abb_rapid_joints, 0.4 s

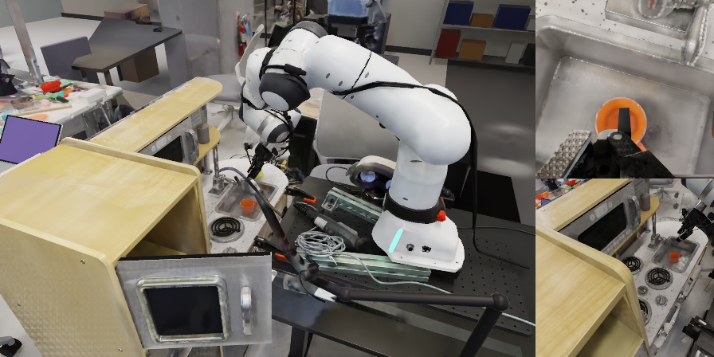R joints 10 65 -39 -104 108 134 58, 588 -262 84, 48 16 -86, 33 -94 1, 60. Camera 47 764 857, 34 -76 -56, -91 -41 0
MoveAbsJ [9.6,64.8,-39.2,-103.8,108.3,133.6,58.3], vmax, fine, tool0;
g_MoveTo 60.2;

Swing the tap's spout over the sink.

MoveAbsJ [-10.9,65.4,-34.5,-91.3,113.6,107.0,42.3], vmax, fine, tool0;
g_MoveTo 42.3;
